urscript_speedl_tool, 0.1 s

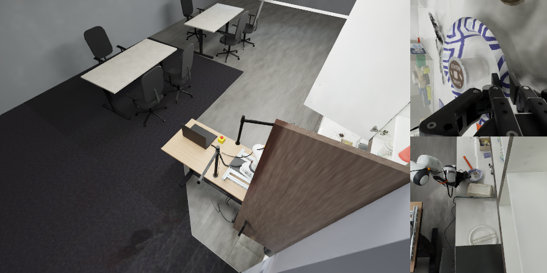R 1259 1861 1093, 79 56 -25, -53 83 17, 16. Camera 1880, 0 78 62, 100 0 0

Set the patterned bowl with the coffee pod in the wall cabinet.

speedl(in_tool([-0.001, -0.040, -0.018, 0.00, 0.00, 0.00]), a=5)
rq_move(212)
